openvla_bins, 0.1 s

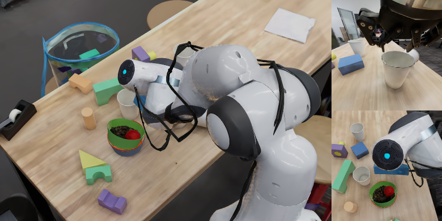R 81 -38 1368, 55 19 82, 57 63 -52, 77. Camera 1130, 0 -63 -78

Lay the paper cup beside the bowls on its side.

124 130 127 128 129 129 220
